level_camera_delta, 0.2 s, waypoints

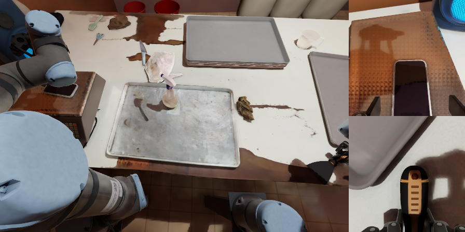R 778 755 136, 0 100 0, 48 0 -88, 30. L -533 516 446, -56 82 12, 21 0 98, 88. Camera 773, -1 90 44, 100 1 0

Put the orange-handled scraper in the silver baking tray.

R487460504500500500470 L500500500500500500500
